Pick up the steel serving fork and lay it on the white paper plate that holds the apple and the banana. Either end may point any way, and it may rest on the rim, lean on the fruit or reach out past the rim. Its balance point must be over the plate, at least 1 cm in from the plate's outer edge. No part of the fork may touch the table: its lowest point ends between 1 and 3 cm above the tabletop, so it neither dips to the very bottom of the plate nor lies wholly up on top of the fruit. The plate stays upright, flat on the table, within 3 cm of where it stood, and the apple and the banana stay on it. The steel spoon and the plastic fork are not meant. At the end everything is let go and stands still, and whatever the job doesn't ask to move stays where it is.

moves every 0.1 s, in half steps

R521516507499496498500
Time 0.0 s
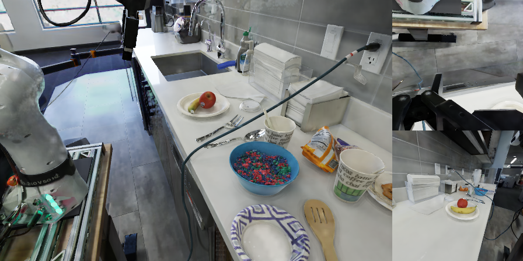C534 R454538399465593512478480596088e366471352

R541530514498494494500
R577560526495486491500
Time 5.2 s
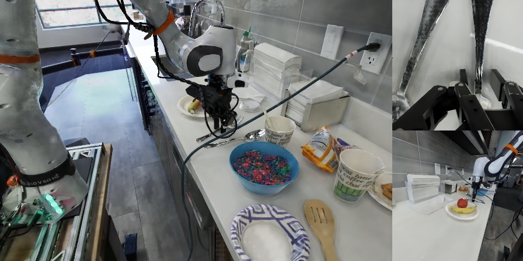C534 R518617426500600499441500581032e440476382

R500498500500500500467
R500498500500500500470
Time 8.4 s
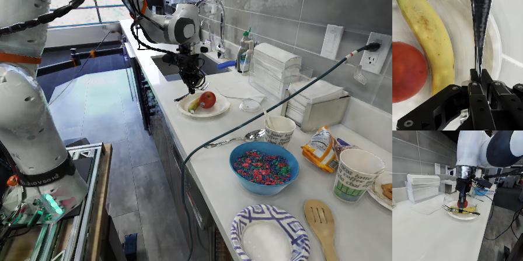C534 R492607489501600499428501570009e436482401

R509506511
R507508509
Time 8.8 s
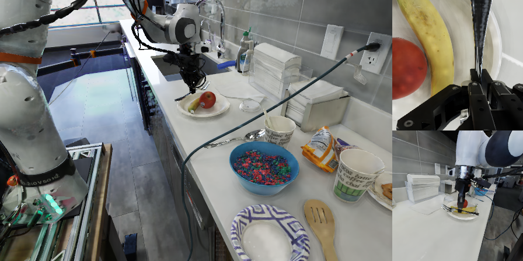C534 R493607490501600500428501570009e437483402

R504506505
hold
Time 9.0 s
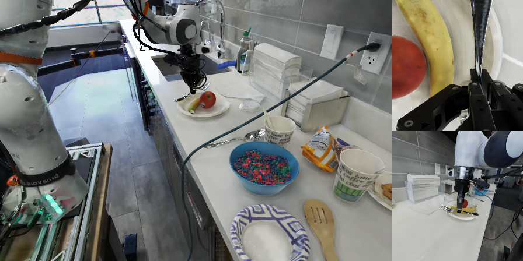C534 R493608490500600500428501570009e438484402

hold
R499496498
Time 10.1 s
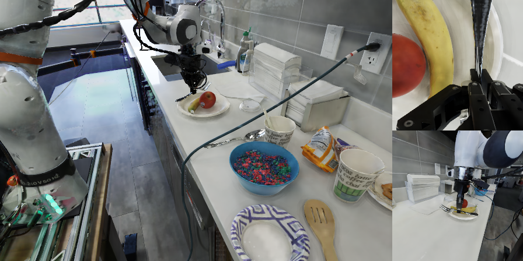C534 R494608491501600500428501570009e438484403

R502526499
R503524500501500502514
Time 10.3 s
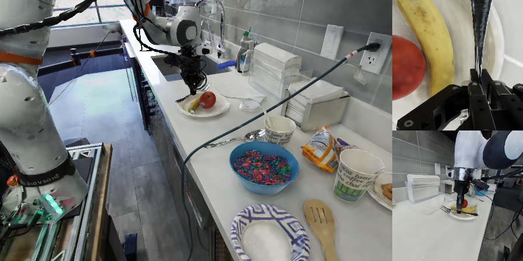C534 R493609490500600499428501570009e438484403

R504518502501500502513
R505512503502500499513
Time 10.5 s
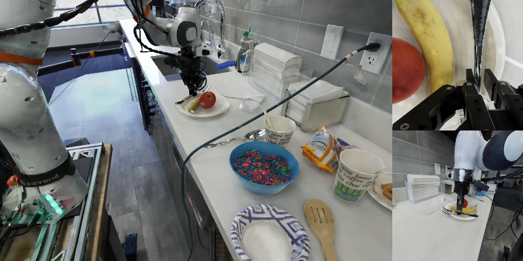C534 R493610490500600499428501570020e438485403

R505510503
R505510503
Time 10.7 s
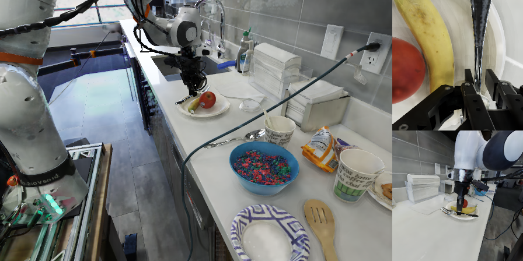C534 R493610490500600499428501570022e438485403

R505510503
R504510505
R505508506
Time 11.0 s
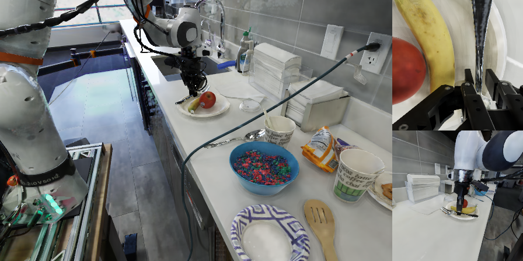C534 R494610490500600499428501570022e439485403

R502506506
R501504504
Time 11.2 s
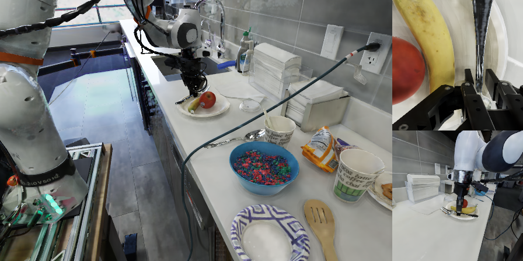C534 R494611490500600499428501570022e439485403

hold
R501486502
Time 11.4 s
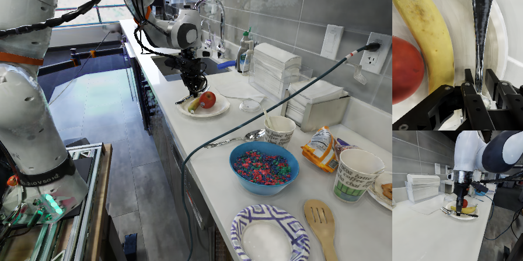C534 R494611491500600500428500570022e439485404

R500474500
R499444498500500500509
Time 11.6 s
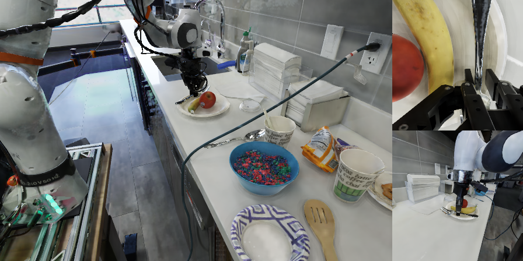C534 R494611491501600500428500570022e439485404

R496418495498500501509
R486384485497500502537
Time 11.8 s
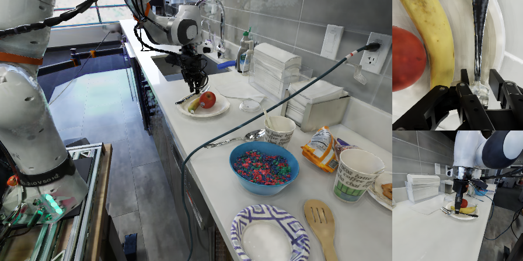C534 R496606492502600501428501570033e438484402

R477362477497500505531
R464362470498500507540
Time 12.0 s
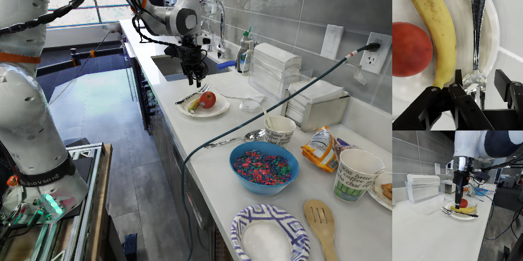C534 R496597491503600500429502570049e435481400

R456372463499500508540
R458414466499498508535
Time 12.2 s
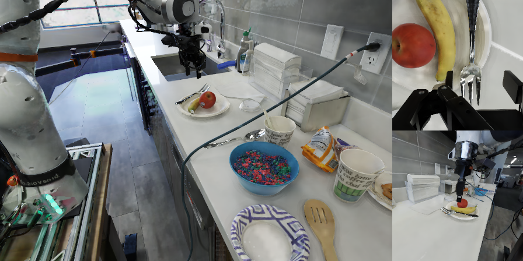C534 R495589491504600500429502571064e432478398

R465454469499498508525
R469484473497496510515
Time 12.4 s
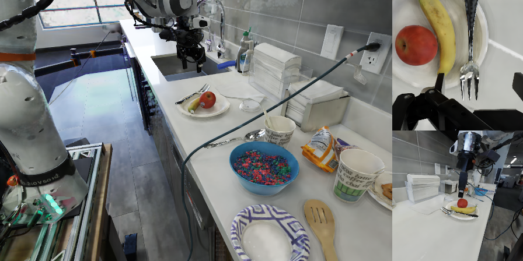C534 R494584490504600501429503571086e429476395

R473500475497496510505
R476500479497498510500
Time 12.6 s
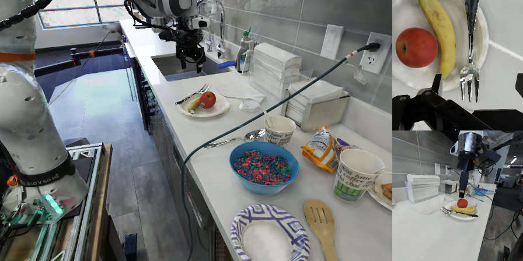C534 R493584489504600500429503570089e429475395

R478496482499498508500
R482492486501498507500
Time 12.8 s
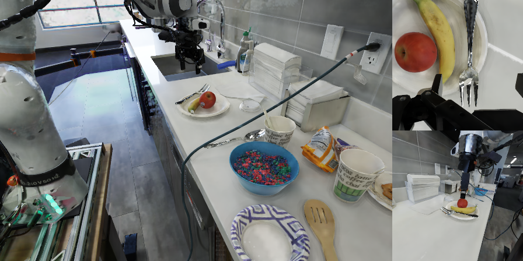C534 R492585488502600500429501570089e429475395

R487490490
R492492493
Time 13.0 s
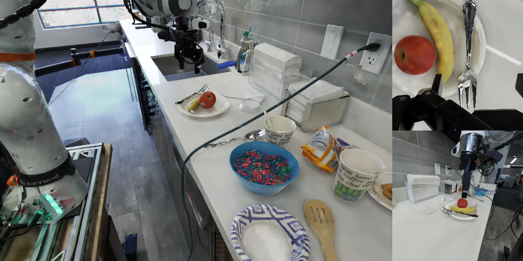C534 R491584487500600500428500570089e428475394

R495496497
hold
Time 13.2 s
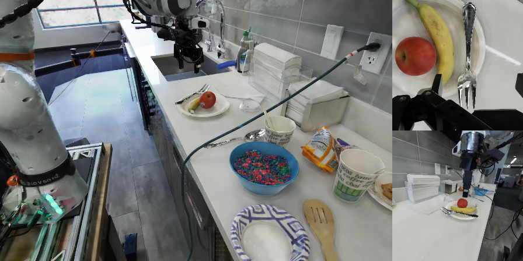C534 R490583487500600500428500570089e428474394

hold
R502502503
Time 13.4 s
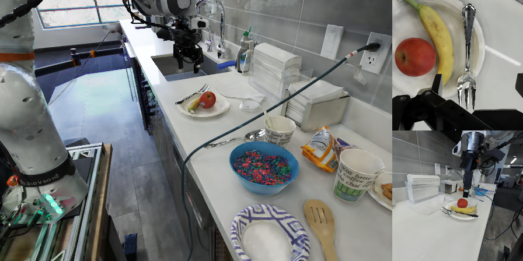C534 R490583487500600500428500570089e428474393

R504502502
R504502502
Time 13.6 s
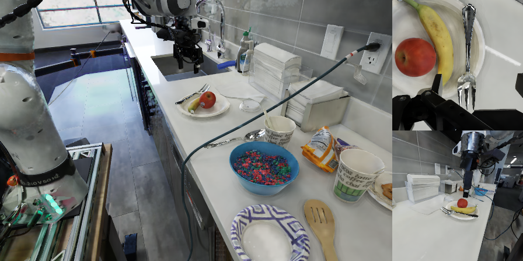C534 R490583487500600500428500570089e428474393

R504502502
R502502503
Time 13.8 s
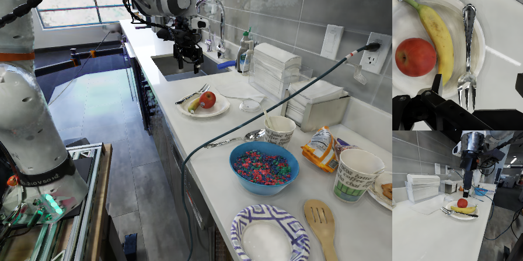C534 R490583487500600500428500570089e428474393

R502502503
R502502503
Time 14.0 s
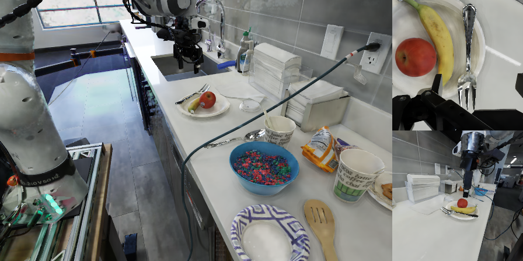C534 R490583487500600500428500570089e428474393

R502502503
R502502503
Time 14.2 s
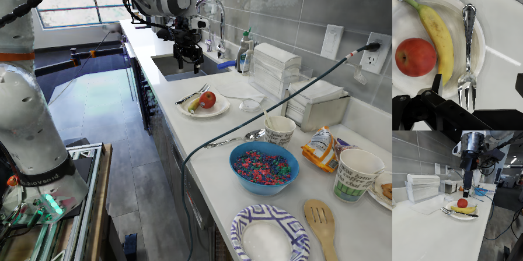C534 R490583487500600500428500570089e428474393

R502502503
R502502503
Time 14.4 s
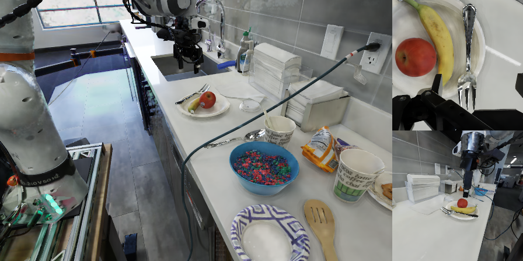C534 R490583487500600500428500570089e428474393

R502502503
R502502503
R502502503
R502502503
R502500503
R504500505
R504500505
done
